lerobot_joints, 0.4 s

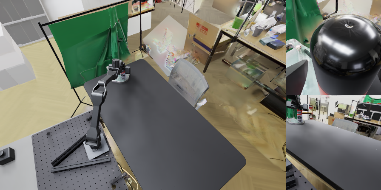R joints 50 139 112 0 0 0, 438 518 158, 58 68 -46, 76 -65 0, 68. Camera 90 -495 1110, 30 54 -79, 88 -48 0
{"j1.pos": 49.9, "j2.pos": 139.3, "j3.pos": 112.2, "j4.pos": -0.2, "j5.pos": 0.3, "j6.pos": 0.2, "grip.pos": 79}

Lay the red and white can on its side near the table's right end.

{"j1.pos": 50.0, "j2.pos": 139.5, "j3.pos": 112.2, "j4.pos": -1.0, "j5.pos": 0.5, "j6.pos": 0.1, "grip.pos": 87}
